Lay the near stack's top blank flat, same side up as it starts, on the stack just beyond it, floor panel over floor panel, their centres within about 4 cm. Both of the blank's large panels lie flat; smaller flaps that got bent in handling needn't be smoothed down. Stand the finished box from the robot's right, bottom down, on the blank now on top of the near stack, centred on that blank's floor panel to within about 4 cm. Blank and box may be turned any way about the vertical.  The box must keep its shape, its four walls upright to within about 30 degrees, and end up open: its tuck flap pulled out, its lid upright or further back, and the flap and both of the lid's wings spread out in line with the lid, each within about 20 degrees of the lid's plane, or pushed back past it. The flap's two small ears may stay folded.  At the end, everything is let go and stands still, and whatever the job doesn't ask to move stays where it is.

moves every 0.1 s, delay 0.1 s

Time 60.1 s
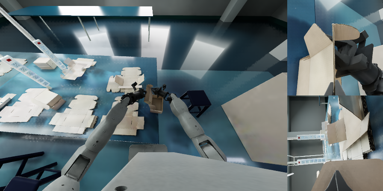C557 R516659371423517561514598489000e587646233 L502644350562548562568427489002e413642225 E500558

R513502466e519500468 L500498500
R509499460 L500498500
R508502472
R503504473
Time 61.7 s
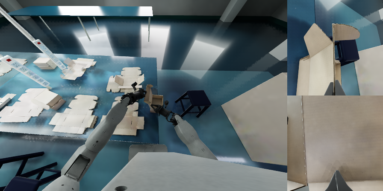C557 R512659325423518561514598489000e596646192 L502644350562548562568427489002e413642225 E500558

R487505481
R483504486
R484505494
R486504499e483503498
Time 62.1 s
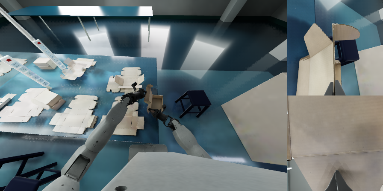C557 R505662317422519560515598488000e594645187 L502644350562548562568427489002e413642225 E500558

R491502502e486502499
R494502502
R511497495 L501498499
R525493488 L501499499
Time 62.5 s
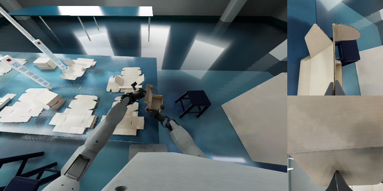C557 R503662318423518561514598488000e591646186 L502644350562548562568428489002e412642225 E500558

R527492488
R532499487
R534500488
R526501490
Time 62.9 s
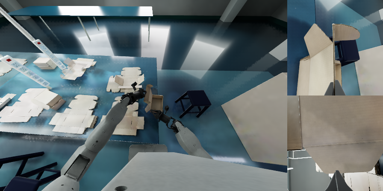C557 R514659313423518561513598488000e598642181 L502644350562548562568427488002e412642225 E500558

R526502491e512490487
R525500491e511490487
R525499491
R515502493
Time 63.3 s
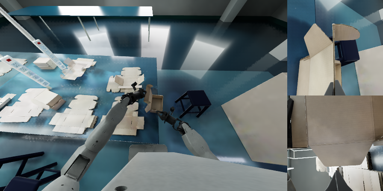C557 R523659311423518561514598489000e603639177 L502644350562548562568427488002e412642225 E500558

R513501495
R514498496
R514497497
R513501496
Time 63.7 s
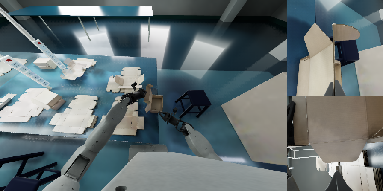C557 R528659309423519561514598488000e606637174 L502644350562548562568427489002e412642225 E500558

R510501496
R510500496
R509499497
R509499497
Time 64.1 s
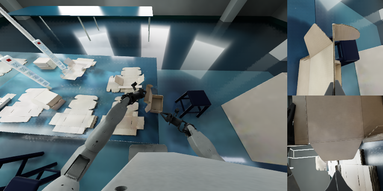C557 R531659308423519561514598488000e609635173 L502644350562548562568427489002e412642225 E500558

R508499498
R506500498
R503499499
R502499499
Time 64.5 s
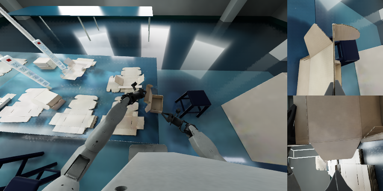C557 R533659308423519561514598488000e610634172 L502644350562548562568427489002e412642225 E500558

R502499499
R502500500
R502500500
R502500500
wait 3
